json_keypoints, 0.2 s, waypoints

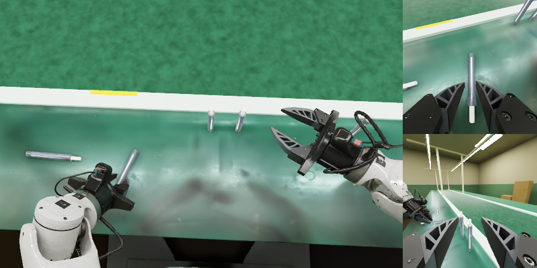R 371 -115 172, 50 87 -3, 87 -50 -1, 45. L 271 235 18, 54 -19 -82, -34 -94 0, 33. Camera 95 34 889, 32 1 -95, 4 -100 0
{"right": {"points": [311.0, -218.9, 176.3, 342.6, -98.6, 172.6, 399.1, -131.2, 172.1]}, "left": {"points": [207.0, 258.0, 116.8, 262.4, 210.4, 18.0, 280.3, 260.1, 18.1]}}

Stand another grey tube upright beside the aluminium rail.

{"right": {"points": [311.1, -219.0, 176.3, 342.4, -98.6, 172.6, 399.5, -131.4, 172.1]}, "left": {"points": [210.3, 255.9, 112.4, 271.1, 223.7, 13.6, 277.9, 242.5, 13.7]}}
